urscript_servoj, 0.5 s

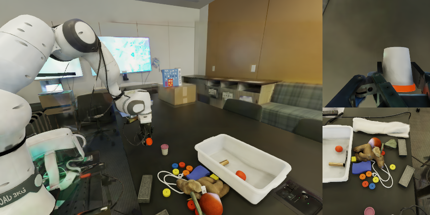R joints 51 43 -15 -114 21 154 79, 485 325 66, -1 -1 -100, 86 51 -2, 42. Camera 277 -432 553, 38 88 -30, 91 -41 -5
servoj([0.8843, 0.7525, -0.2693, -1.9924, 0.3612, 2.6797, 1.3856])
rq_move(126)

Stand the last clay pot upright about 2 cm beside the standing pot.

servoj([1.3431, 0.9075, -0.6454, -1.9451, 0.0934, 2.5753, 1.8192])
rq_move(249)
